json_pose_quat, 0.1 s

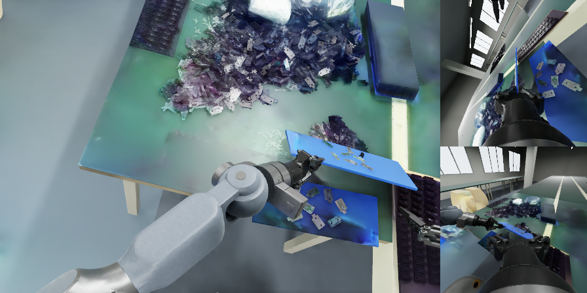R 304 -345 227, 79 22 -57, 27 -96 1, 103. L 442 -225 90, 37 -82 -43, -56 18 -81, 7. Camera 149 198 853, 39 -21 -90, -8 -98 19
{"right": {"position": [0.304, -0.345, 0.227], "rotation": [0.059, -0.877, -0.125, -0.460], "gripper": 0.103}, "left": {"position": [0.442, -0.225, 0.090], "rotation": [0.008, 0.359, -0.767, 0.532], "gripper": 0.007}}

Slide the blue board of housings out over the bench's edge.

{"left": {"position": [0.444, -0.229, 0.098], "rotation": [0.023, 0.365, -0.770, 0.523], "gripper": 0.000}}
